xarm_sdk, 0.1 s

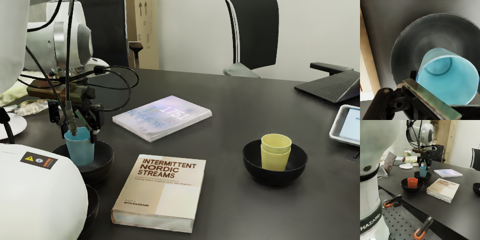R 559 290 118, 0 0 -100, -11 99 0, 78. Camera -198 -314 621, 83 35 -43, 39 -92 0
arm.set_servo_cartesian([558.7, 289.7, 118.2, -179.9, -0.2, -173.5])
arm.set_gripper_position(753)

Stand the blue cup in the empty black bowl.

arm.set_servo_cartesian([559.2, 290.2, 79.5, -180.0, 0.1, -173.6])
arm.set_gripper_position(368)
